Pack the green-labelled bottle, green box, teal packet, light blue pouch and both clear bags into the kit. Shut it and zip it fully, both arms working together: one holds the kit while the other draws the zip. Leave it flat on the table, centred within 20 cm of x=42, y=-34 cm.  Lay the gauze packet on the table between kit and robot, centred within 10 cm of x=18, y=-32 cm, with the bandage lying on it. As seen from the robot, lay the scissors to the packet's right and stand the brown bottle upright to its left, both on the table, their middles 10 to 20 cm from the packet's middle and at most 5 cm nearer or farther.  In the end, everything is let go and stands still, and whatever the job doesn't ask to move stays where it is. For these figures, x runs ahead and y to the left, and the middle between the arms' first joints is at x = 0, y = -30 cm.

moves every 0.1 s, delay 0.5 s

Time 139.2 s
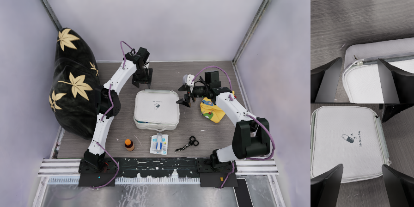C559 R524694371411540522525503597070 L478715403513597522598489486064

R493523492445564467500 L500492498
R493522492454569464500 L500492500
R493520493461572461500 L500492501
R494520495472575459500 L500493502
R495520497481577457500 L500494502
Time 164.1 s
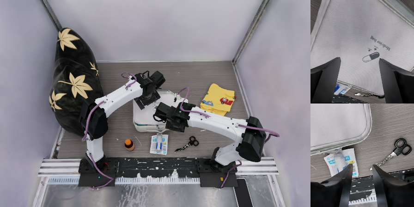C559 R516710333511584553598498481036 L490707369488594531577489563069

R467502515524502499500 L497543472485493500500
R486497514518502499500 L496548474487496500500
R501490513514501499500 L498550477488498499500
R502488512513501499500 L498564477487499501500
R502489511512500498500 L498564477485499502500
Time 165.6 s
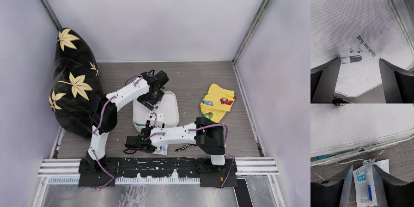C559 R496715335518555582598499479036 L497715370493597522558486580069

L499560477484500505500
R502506507499499500495 L499559477484500505500
R505511514499497500495 L499559477484500505500
R505512515 L498561477484500505500
R506510514 L498560477484500505500
R500500509500499504500 L498560477484500505500
R499497505500499504500 L499561478484500505500
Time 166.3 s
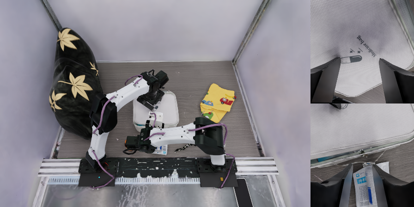C559 R496716336519554582598498479035 L497715370493597521558486580069

R501496502500500504500 L499561477484500506500
R502496502500500503500 L499561477484500506500
R503496502500500503495 L498561477484500506500
R503496502500500503495 L498560477484500505500
R503496501500501503491 L498560477484500505500
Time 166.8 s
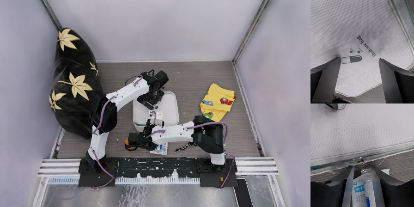C559 R497720339518554582598496481032 L497715370493597521558486580069

R501497501500501502491 L498560477484500505500
R500500500500501501491 L498561477484500506500
R500502500500500500491 L499561477484500506500
R500502500500500500491 L499562477484500506500
R501502500500500500493 L498561477484500505500
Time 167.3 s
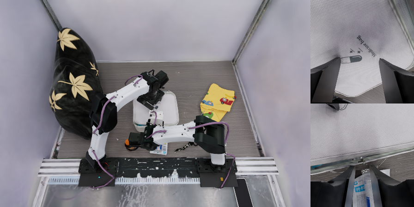C559 R498719339517554583598497482026 L497715370493597521558486580069

R500501500500500500494 L498560477484500505500
R499501500500500500495 L498560477484500505500
R500501500500500500495 L499561478484500506500
R500501500500500500495 L499561477484500506500
R507501499500500500506 L498561477484500506500
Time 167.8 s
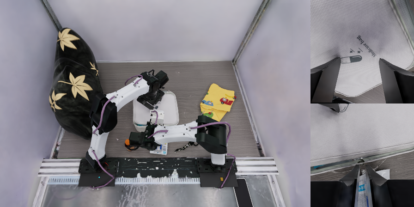C559 R498719340516554583598498482011 L497715370493597521558486580069

R514501499 L498559477484500505500
R523501499 L498559477484500505500
R531500500 L498560477484500505500
R537501500499500496500 L498561477484500506500
R541500500498500494500 L498561477484500506500
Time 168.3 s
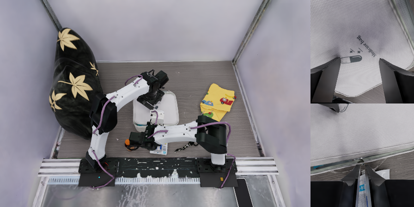C559 R498719340516554583598498482010 L497715370493597521558486580069

R542500500495498494500 L498561477484500506500
R540500501492496494500 L498560477484500505500
R536501500491488495500 L498560477484500505500
R532500500491481495500 L498561477484500506500
R525500499493475495500 L499561477484500506500
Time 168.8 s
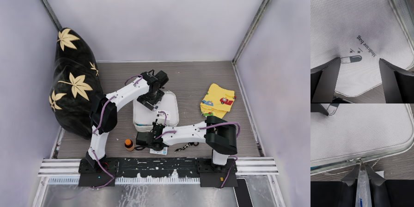C559 R505719340513554583598505481011 L497715370494597522558486580069

R516500499493471495500 L498562477484500506500
R507500499495468495500 L498560477484500505500
R503500500496465495500 L498560477484500505500
R501500500497463494500 L498560477484500506500
R501500500498463494500 L497561478484500506500
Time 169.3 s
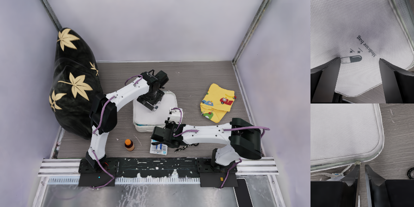C559 R520719340505560580600503491011 L497715370494597522558486580069

R501501501498462494500 L496561478484500507500
R499501501499462494500 L495560478484500507500
R498501501500461495500 L495560478485500507500
R496501499500460496500 L495560478485500507500
R495501499500460497500 L495560478485500507500
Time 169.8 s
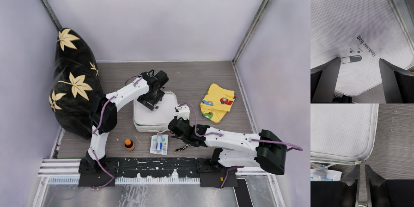C559 R526719342482563575598502522011 L498715370495598521558485580069

R494501500501460498500 L494561478484500508500
R494501501502460499500 L493561478484500509500
R493501501502460500500 L492561477484500509500
R492501503503460501500 L491560477485500509500
R492501503502460502500 L491560477485500509500
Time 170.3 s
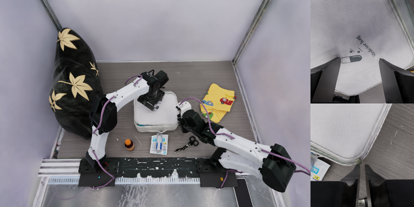C559 R530719345459565564584500553010 L498715370496598521558485580069

R491500505502460503500 L491560477485500509500
R489499506502460505500 L491562477484500510500
R488500510502463508500 L491562477484500510500
R487500512502466510500 L491561477484500510500
R487500515501473509500 L491559477485500509500
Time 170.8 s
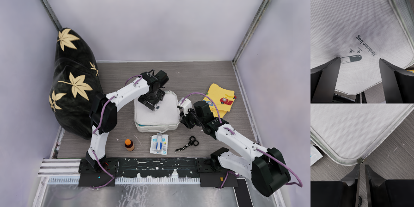C559 R532719350437563546557498582011 L499715370497598521557484580069

R487500516500478507500 L491559477485500509500
R488500518500485505500 L491559477485500509500
R488500520499489505500 L491561477484500510500
R489500521498491505500 L491562477484500510500
R489500523498492505500 L491562477484500510500
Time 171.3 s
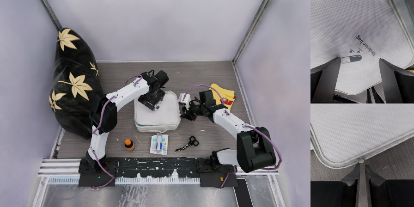C559 R532719358423558526531497595011 L499715370497598521557484580069

R489500525498492505500 L491559477485500509500
R489500526498491505500 L491559477485500509500
R489500526498492504500 L491559477485500509500
R489500526498493504500 L491561477484500510500
R489500525498492504500 L491562477484500510500
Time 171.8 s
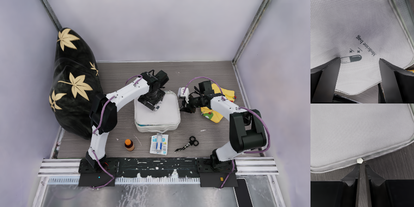C559 R531719368421558520522497598011 L499715370497598521557484580069

R489500525498490505500 L491561477484500510500
R490500524497482505500 L491559477485500509500
R490501520497476505500 L491559477485500509500
R490501513497471505500 L491559477485500509500
R490501505496469506500 L491561477484500510500
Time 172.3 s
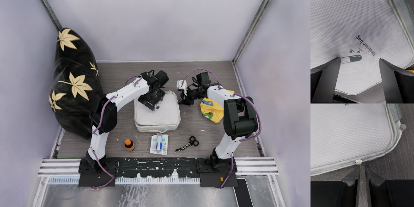C559 R530719380420558516517497599010 L499715370497598521557484580069

R492501499496468505500 L491562477484500510500
R492501497496467504500 L491561477484500510500
R487501501497476503500 L491559477485500509500
R484501506498486503500 L491559477485500509500
R480501506498494503500 L491560477485500509500
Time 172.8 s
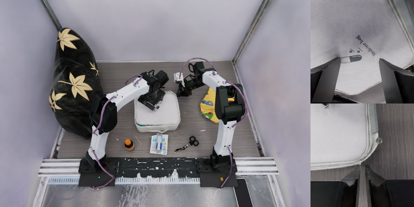C559 R527719392419558496493497600010 L499715370497598521557484580069

R474501509498498503500 L491562477484500510500
R478501508498500503514 L491562477484500510500
R482501505498501504505 L491562477484500510500
R483501504499500506500 L491560477484500509500
R484501502498500506494 L491559477484500509500
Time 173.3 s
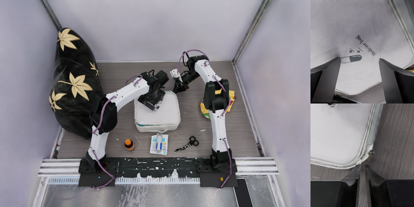C559 R523719396422557474467499594010 L499715370497598521557484580069

R484500502499500506500 L491560477484500509500
R484500503500500507500 L491560477484500509500
R484500503500500507500 L491560477484500509500
R486499503501500507500 L491560477484500509500
R487498504501500507500 L491559476484500509500
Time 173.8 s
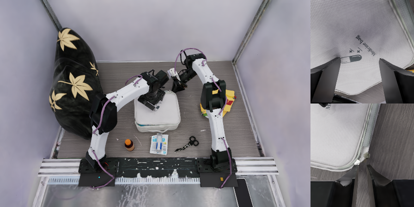C559 R522719397424559473468501595016 L499715371497598521557484580069

R488498503501500506500 L491559476484500509500
R488498503501500506500 L491559476484500509500
R488498503501500506500 L491560476484500510500
R488498503501499506500 L491561476484500510500
R488498503501499506500 L491560476484500510500
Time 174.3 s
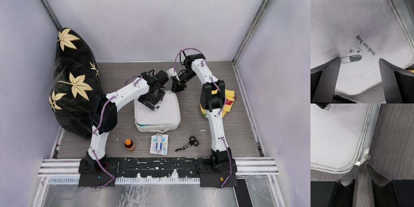C559 R521720397424559473468502595015 L499715371497598521557484580069

R489498502501499506500 L491559476484500509500
R489498501501499506500 L491560475484500509500
R490498501501499505500 L491560475484500509500
R490498501501499505500 L491561475484500510500
R490498501501499505500 L491562475483500510500
R495499500501500503508 L491562475483500510500
R500500500500500500508 L491560475484500510500
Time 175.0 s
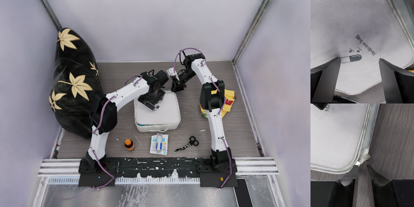C559 R521720397423558473468502595015 L499715371497598522557484580069

R508494502501502500506 L491560475484500509500
R517487503501504500500 L491559475484500509500
R522476505504506501500 L493544481488500507500
R526465507506507501500 L495531488492500505500
R528455508509507501526 L498518493495500503500
R527445509512507502526 L500503499499500501500
R521451503509505501519 L500485498
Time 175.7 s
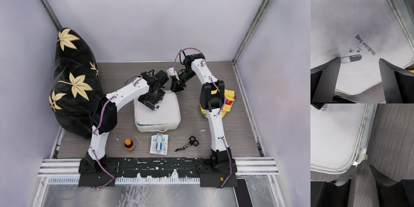C559 R520720398423558474469501595023 L499715371497598522557484580069

R514461497506503500500 L499466498
R510474493 L492455487497500501500
R508481492 L480453471493501502500
R508482491 L464461452489501505500
R508482491 L457459443489501504500
R508483491 L465464451491501502500
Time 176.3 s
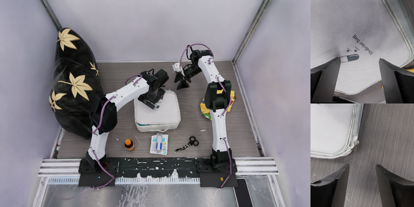C559 R527711404420559486475489596049 L501710375499596527556479580070

R507487491 L473478460491501502500
R505495492497501499500 L483497470490501503500
R504505495496501499500 L488511475488501505500
R503509498496501499500 L489512477488501505500
R501507500 L490512477489501504500
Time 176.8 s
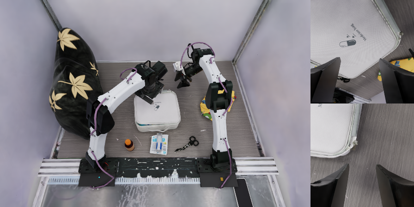C559 R527707403420559487475487596049 L495693369499596529556476579070

R500505501 L491511479490501504500
R500505501 L495508483491501502500
R500505502 L498500489495501500500
R500505502 L501498494
R500505502 L502497498
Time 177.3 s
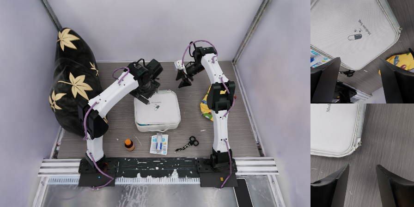C559 R528705401420559487476488596049 L492690366498596528556477580070

R500505502 L502497501
R500505502 L502497502
R500504502 L502497502
R500504502 L501497502
R500502502 L501497502
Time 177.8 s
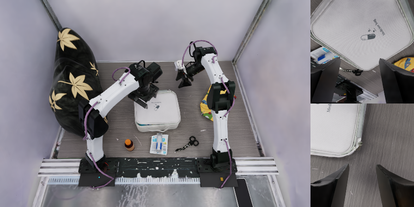C559 R528705401420559487476489596049 L490693361496598520557486581070

L501497502
R500498501 L502497502
R499498501 L501497502
R500498501 L501497502
R500498501 L501497502
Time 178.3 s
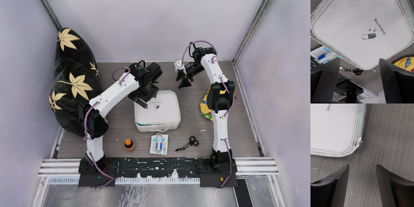C559 R528706401420559486476490597049 L490693361496598520557486581070

L501498502
L501498501
hold
R500498500
hold
hold
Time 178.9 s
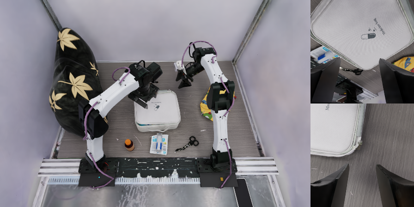C559 R528706401420559486476490597049 L490693362496598520557485581070

hold
hold
hold
hold
hold
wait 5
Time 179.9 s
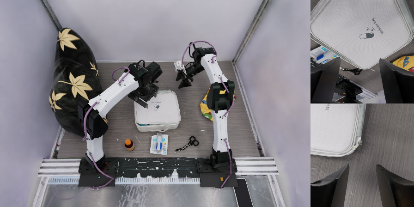C559 R528706401420559486476490597049 L490692362497598521557484581070

done
